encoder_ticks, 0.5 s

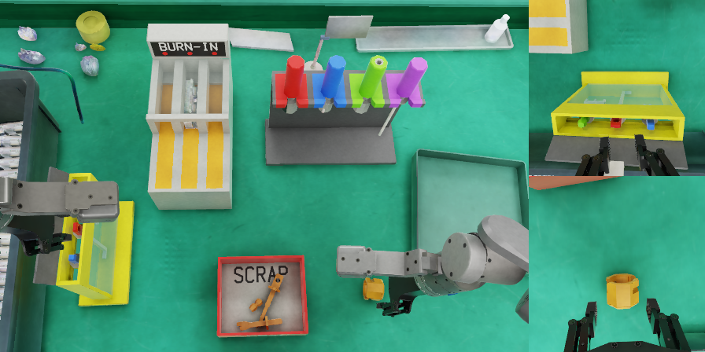R joints 12 59 -46 -116 -12 47 60, 264 -199 55, 2 21 -98, 99 -11 0, 52. L joints 40 104 -29 -124 -28 40 -54, 333 282 230, 14 -14 -98, -99 -8 -13, 27. Camera 155 24 838, 38 -3 -93, -2 -100 2
2182,2715,1523,723,1907,2580,2729,52,2503,3228,1718,640,1725,2504,1431,27

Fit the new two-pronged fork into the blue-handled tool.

2182,2715,1523,723,1907,2580,2729,52,2547,3351,1733,637,1673,2548,1441,27
